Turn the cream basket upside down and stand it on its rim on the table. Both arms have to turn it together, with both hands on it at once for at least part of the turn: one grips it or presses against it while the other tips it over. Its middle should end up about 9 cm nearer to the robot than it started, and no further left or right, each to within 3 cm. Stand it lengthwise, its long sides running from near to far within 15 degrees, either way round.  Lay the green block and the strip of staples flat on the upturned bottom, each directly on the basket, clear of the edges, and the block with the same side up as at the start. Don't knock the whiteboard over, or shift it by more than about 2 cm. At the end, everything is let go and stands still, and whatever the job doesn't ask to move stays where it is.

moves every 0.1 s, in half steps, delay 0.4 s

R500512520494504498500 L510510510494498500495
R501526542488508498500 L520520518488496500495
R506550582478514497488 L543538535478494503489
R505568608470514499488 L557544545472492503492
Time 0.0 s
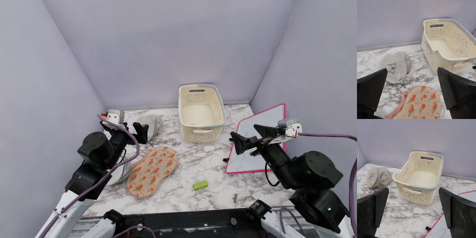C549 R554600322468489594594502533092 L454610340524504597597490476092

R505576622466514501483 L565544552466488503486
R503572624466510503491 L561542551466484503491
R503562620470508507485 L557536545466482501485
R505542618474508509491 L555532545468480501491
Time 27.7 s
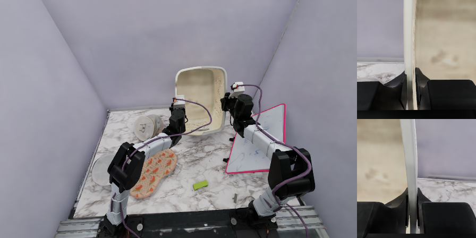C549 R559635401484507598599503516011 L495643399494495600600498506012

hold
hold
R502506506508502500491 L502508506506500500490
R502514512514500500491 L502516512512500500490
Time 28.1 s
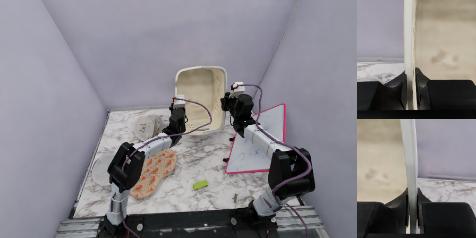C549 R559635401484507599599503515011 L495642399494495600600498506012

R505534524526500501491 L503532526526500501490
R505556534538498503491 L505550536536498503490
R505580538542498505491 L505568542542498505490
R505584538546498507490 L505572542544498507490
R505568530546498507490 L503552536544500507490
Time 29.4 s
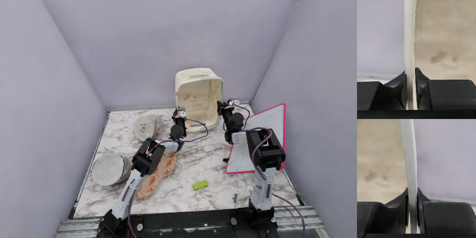C549 R559650413482469593598499519011 L495658410491460591600495508012

R508554494488502502536 L508536500494504510535
R504554496486502500532 L508536502494504508531
R502554500484500494500 L514532500494506508500
R498548504484500492500 L518524498496508508500
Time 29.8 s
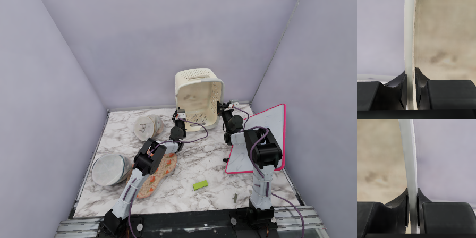C549 R559651413482465592598499519012 L495659410490458590600495508013

R498532504488500492500 L516512498498508508500
R498522504490500494500 L516506498498508506500
R498516504494500494500 L514504498498506506500
R498510502496500494500 L510502498
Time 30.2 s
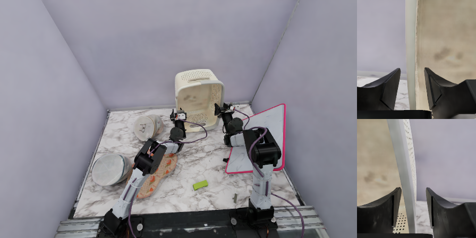C549 R560653412484464592598503518046 L494662411489460591599495510045

R500498486492502494500 L504494484486506502500
R501488470486504494500 L499490468474508503500
R503472440474508495500 L497474440452516505500
R506432418470512495500 L500434418442522499500
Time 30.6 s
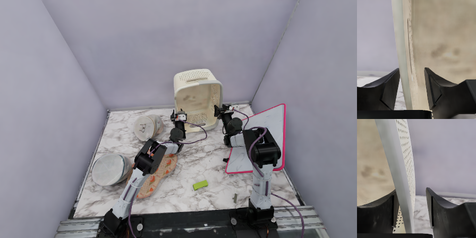C549 R560657412484469594598503518046 L495664411492460591600498508045

R508400406470514495500 L506404402434526494500
R504404402466516493500 L512398396428528492500
R492430422467510477500 L515444384426532498500
R483464440467506461500 L517510372420538508500
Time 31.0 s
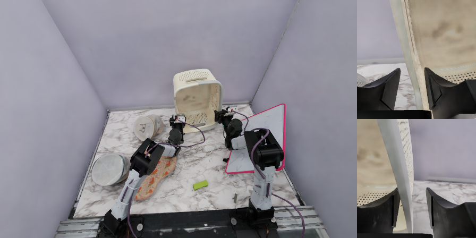C549 R561664407485485598599501516046 L493672405498479598600507504045

R471474467479498442506 L529574353430544520500
R464456487492492432506 L538600341443552523500
R460418499508486426509 L544592333460556521505
R460386501520482423505 L548560339474556515505
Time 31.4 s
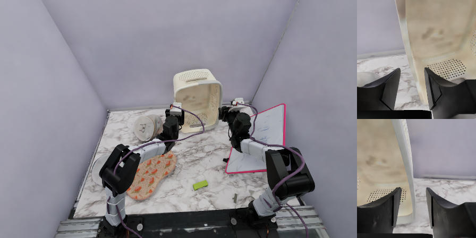C549 R561646394489496599599497511046 L494651391513504599599502487045

R458372501526480423507 L548526349486556506506
R458366499528480423500 L551508355492556504500
R456366497528478423506 L549508357494558504500
R454368495528478423500 L547514355494558504500
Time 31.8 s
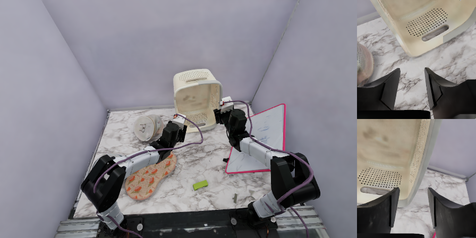C549 R556649391485511598595473517052 L498666371531535588593506465046

R452370495528476423505 L545520355494558504500
R450372493528476423500 L543522353494558504500
R448376493526476423500 L543520355496558504500
R448382493526476423500 L543520355496560502500
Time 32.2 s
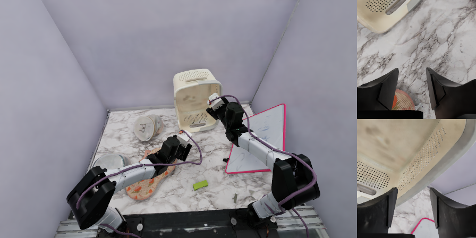C549 R550637393478512597572436525060 L505676345555547569577505436052

R448390495524476423500 L539518365496554502500
R448404499522476421500 L535516375496550500500
R458434501515482444500 L524500421500532498500
R470462499509488464500 L515486462504518496500
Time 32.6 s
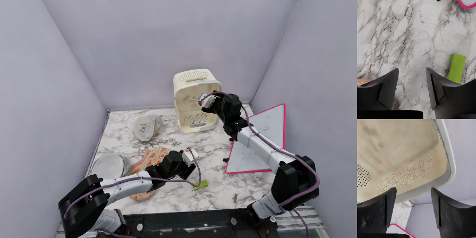C549 R544624393471513595541412524064 L511683321570554546554502416052

R482478496506492484500 L508476494506506494500
R488476496506494494500 L506474504508502494500
R488468496506496500500 L504474506506500494500
R488464496508496504500 L504474508506498494500
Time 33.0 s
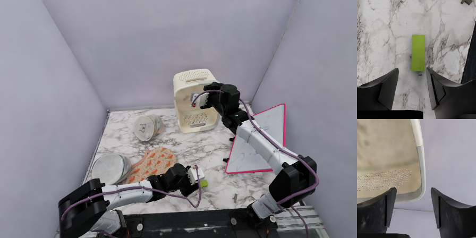C549 R538612394467516593507402519064 L515689303577559525532499405052

R488466496508496504500 L504476506506498494500
R490474498506496504500 L504482506504498496500
R494482498504498504500 L502492506
R498486500 L502498506
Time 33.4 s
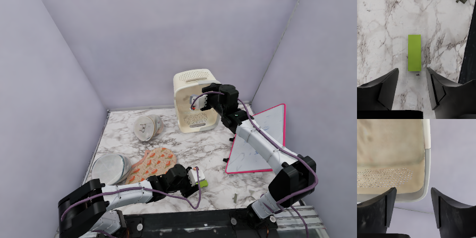C549 R537613393466519592500402520064 L516689302578558524530499405052

R500492500 L502498506
L502498504
L502498506
L502498504
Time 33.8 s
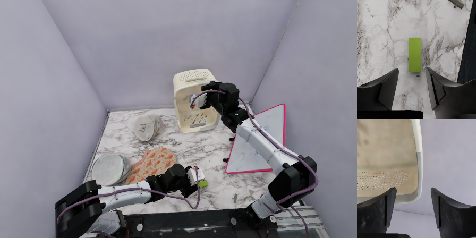C549 R536610393465517592501402518064 L516686302579556524530499405052

L502498504
hold
hold
hold
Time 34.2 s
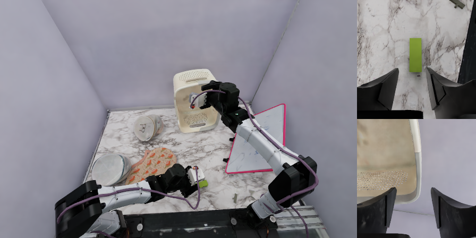C549 R536610393465517592501402518064 L516686302579556525530500405052

hold
hold
hold
hold
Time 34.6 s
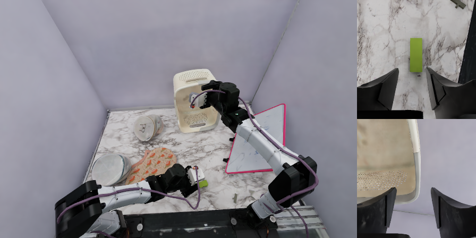C549 R536610393465516592501402517064 L516686303579556525531500405052

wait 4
R482502512502500496500 L510516500
R463504527502498492500 L518528502
R437508554502496488500 L534550505
R422514572502496484500 L546560507
R440520579500500486500 L552552509504500494500
R460526577498502486500 L550540511506500490500
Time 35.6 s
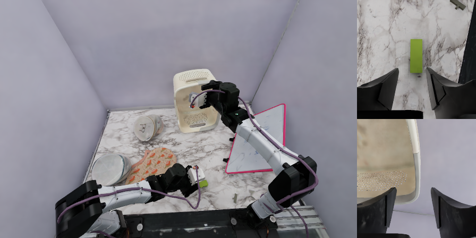C549 R535609394464516592502402517064 L516687303579556525531500405052

R487524552498504488500 L540514511506498488500
R500500500500500500500 L500500500500500500500
R500500500 L500500500
R502496496 L488502494
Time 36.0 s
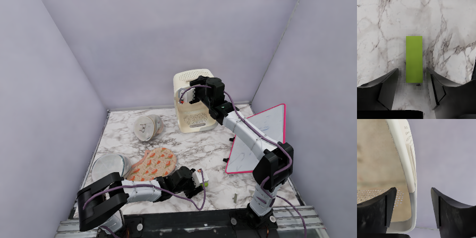C549 R522610404460514591499401515064 L520698303576560524530500405052

R504492498 L488502494
R504490498 L488502492
R506490498502502498489 L490502492498500504460
R508492500502504496489 L490502492498502502460
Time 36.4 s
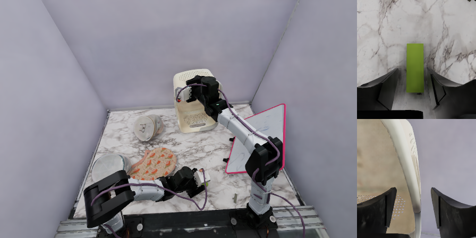C549 R519612409460515590498401516064 L523699305577558525530500405052

R512492502502506490494 L494500494500500500486
R516494504502506486500 L498500496
R514498504502506486500 L502500494500502496520
R512508504498506488500 L504498496502500494519
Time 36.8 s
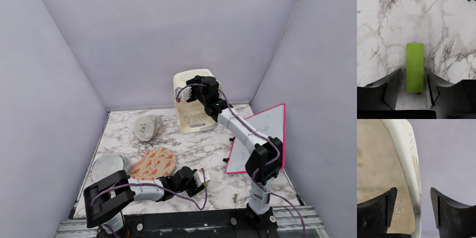C549 R519612409460515590498401516058 L522699304577559525530500405034

R510514504496504488500 L504498496502500494514
R508514504496504490500 L504498496502500494500
R506514504496504490500 L504498496502500494460
R506516504496504492500 L504498496502500494460
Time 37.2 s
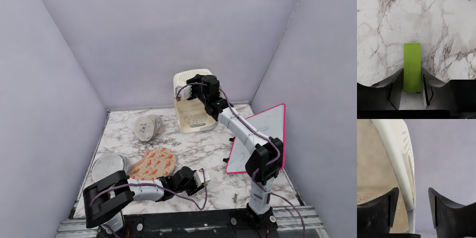C549 R520610409461514591497401514055 L522699304577559524530500405038

R506516504496502492500 L504498496502500494466
R504514504498502494500 L504498496500500496474
R502510502 L502500498500500498474
R502506502 L502500500500500498475
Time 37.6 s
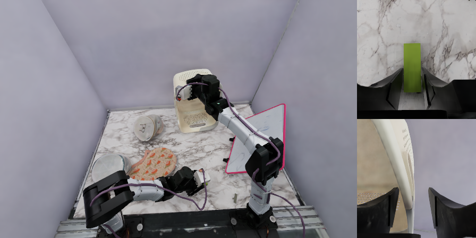C549 R521609409463514592496401514055 L522699304577558525530500405030

hold
hold
hold
hold
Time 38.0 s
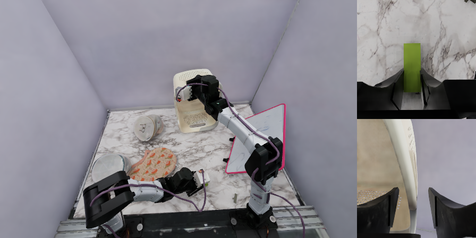C549 R521611409464517592493401515055 L523699304579557525530500405026

hold
hold
hold
hold
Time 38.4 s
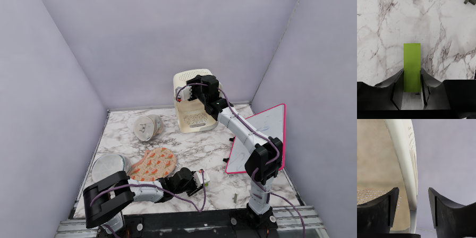C549 R521611409464517592492401515055 L523698304579556525530500405026

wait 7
R498502500498498500460 L498484500
R496506502498496502460 L496466500
R496506502498496502460 L478432501498496502490
R496506502498498502483 L464396501500492500490
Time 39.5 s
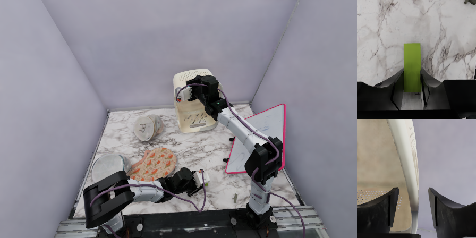C549 R521611409464517592492401515055 L523698304579556525530500405026

R496508500496498502489 L424380504502480496490
R496508500496498500489 L386388511502468496490
R498508502496498500489 L348418516500458502490
R498508502 L324456512494452510490
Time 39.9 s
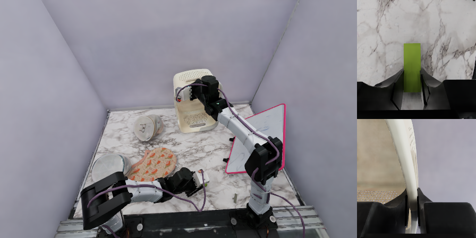C549 R521611409464516592493401515012 L521697303578558524530500405026

R500508486502498502490 L327466524490452514490
R499506468506498502490 L333464536490452516490
R503506438516498504490 L361456561488460516490
R510508414520498502490 L388446577488468516490
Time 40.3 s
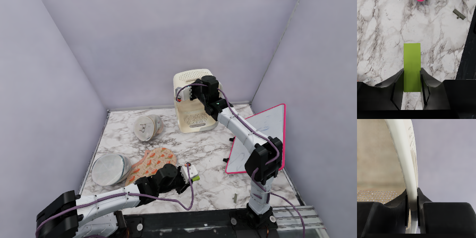C549 R521611409464516592493401515012 L507676304579550536542500409026

R509512394526498501490 L430426598492478510490
R509518384530500501490 L460416605496490506490
R513526382532500501490 L478418605496498506490
R515532384532502503490 L485414608498500504490
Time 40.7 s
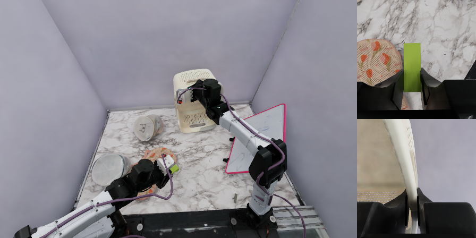C549 R522610405463509592495400508012 L484668313566552554564499423026

R517540386530504503490 L485410608498500502490
R519546388530504505490 L485408608500500502490
R519552392530504503490 L485408608500500502490
R518558398528504503490 L485410608498498502490
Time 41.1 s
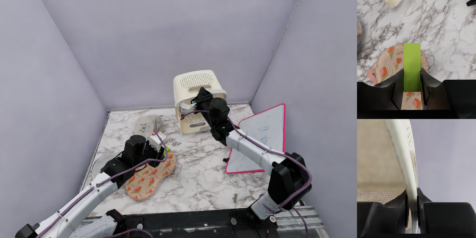C549 R524609387460490591498401488012 L476657332557556561574499432026

R516564406520504502490 L488438566
R516568410514506500490 L491466526496504504490
R514576416504508494490 L494492486494506504490
R512580420496508492490 L498492480496508502490
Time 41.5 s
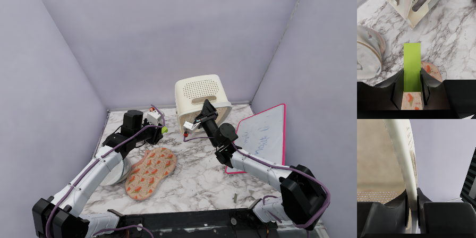C549 R527611370461473588500404471012 L474645350554555564576499436026

R510582428484510488490 L500486488500506502490
R506582432476510487490 L500482490502506500490
R504582436466512485514 L498482494
R504580436462514483506 L498482496
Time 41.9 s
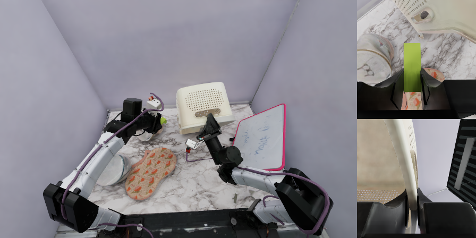C549 R530618352463458583501411455012 L473639360552557564578499437026

R509590456450514491539 L498486498
R519590472446518501531 L498490498
R522576493456518503524 L498492498
R520558502468514501500 L498492498
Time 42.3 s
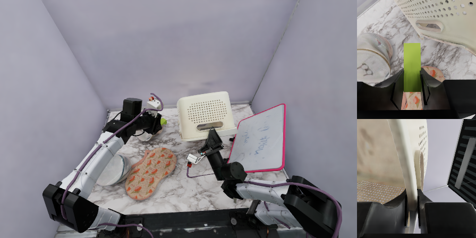C549 R530626340463464586498408461017 L473639359554557562576499435026

R518544508478512497500 L498492500
R514542508482512492500 L500492500
R510542508484510490500 L500494500
R508540508484510490500
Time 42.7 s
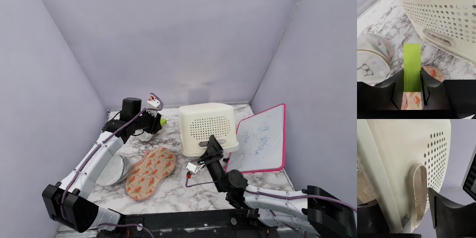C549 R530633334465479591499403477054 L473638359554557562576499435026

R506538508486508490500
R502536506486506488507
R498530504490502488500
R494526504492500486500
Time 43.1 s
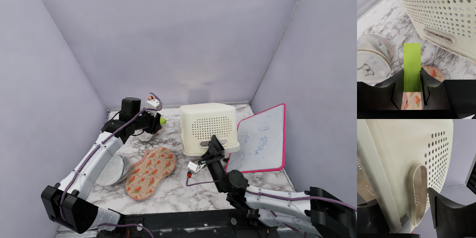C549 R532634334467480592501402480055 L473637359554557562576499435026

R490516502496498490500
R490514502496498490500
R496522494492500496500
R504532488488504502500
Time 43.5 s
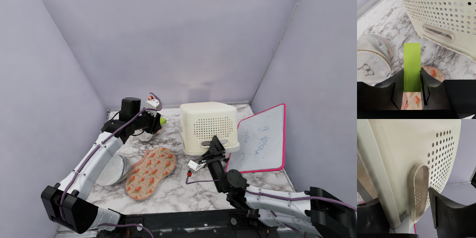C549 R533636334471484594500401484056 L473637358554557562576499435026

R518546490482504502514
R532556495478504503500
R540564515480506498508
R539542529488508504500
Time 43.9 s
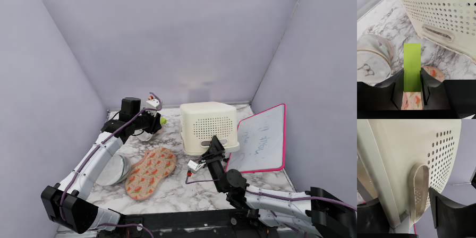C549 R533637334471485595500401485057 L473637359554557562576499435026

R529538547494514506507
R517546552494516504507
R507542556498516506513
R501520558506516512508
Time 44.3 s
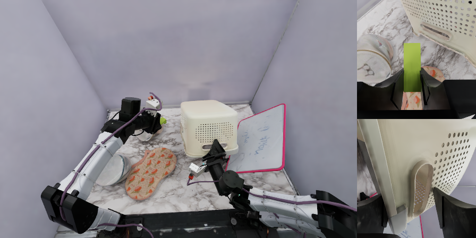C549 R536646334474498597496400497072 L473637359554557562576499435026

R499492560516518520510
R492464564527518529506
R484456564533522533505
R479456563535526535500
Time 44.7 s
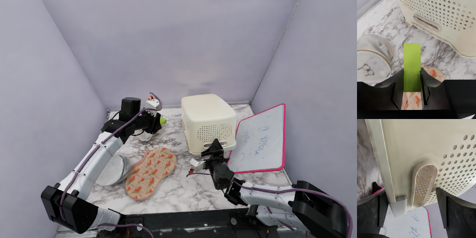C549 R541662341486513598486402512084 L473637359554557562576499435026

R473466539535534535500
R468476517533538535500
R468480497533540541500
R464484483531538549500
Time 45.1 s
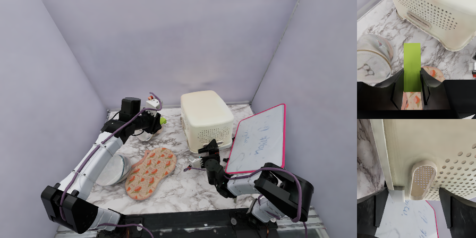C549 R542675348499521598482404520092 L473637359554557562576499435026

R474490483529534553500
R486498484527532555500
R492500490523524547500
R492498496519516542500
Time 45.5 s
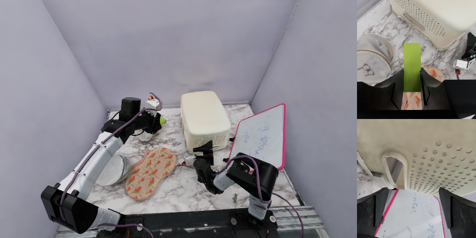C549 R539682350515518597486403520092 L473637359554557562576499435026

R488484502519508536500
R482476508519502530500
R476470511517500526500
R474470513517498524500
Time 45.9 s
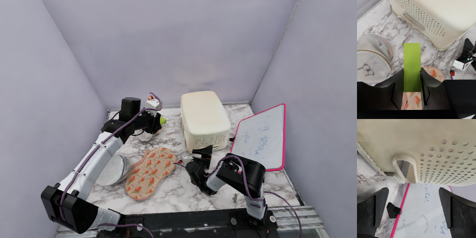C549 R539686346528515595501401516092 L473637359554557562576499435026

R476468505517498524500
R476468495517496524500
R479464478517496524500
R487458464515498522500
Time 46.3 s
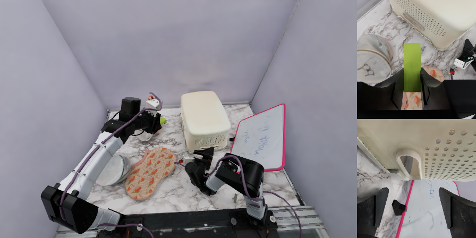C549 R541688345531515594505401514092 L473637359554557562576499435026

R495428450513498522500
R501400442510500520500
R511414442501496522500
R523450443488494520500
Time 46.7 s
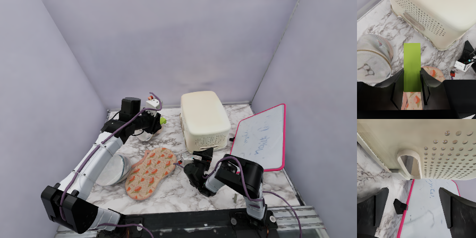C549 R539688343529515595506401513092 L473637359554557562576499435026

R533496437470488521492
R532522429459484523492
R530534409441480535488
R529538393427482546493
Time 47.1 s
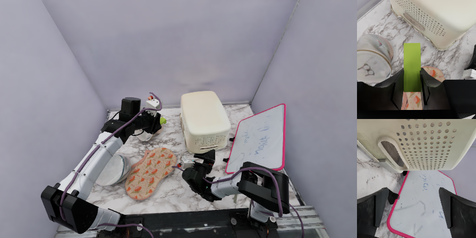C549 R538677336526514596512401511092 L473637359554557562576499435026

R535544379413488548489
R539548369403494546493
R543550367397496536490
R541550365393496531494
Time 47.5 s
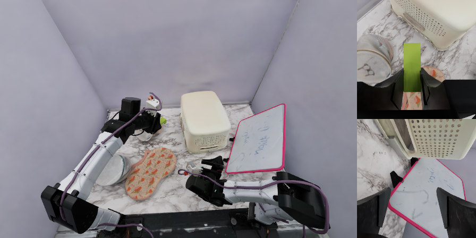C549 R545677324517534592517407532082 L473637359554556562576499435026

R539542377391494529495
R537534387391492529500
R534524415397488534500
R503512444429480534500
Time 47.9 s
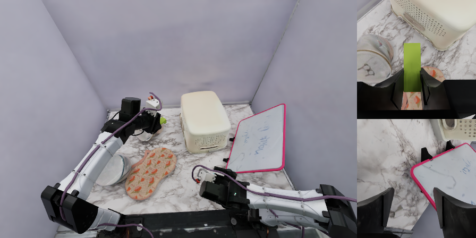C549 R554683306507571570530432566070 L473637359554556562576499435026

R473502473459472531500
R450496495487464530500
R446492511501470528500
R452492519505480524500
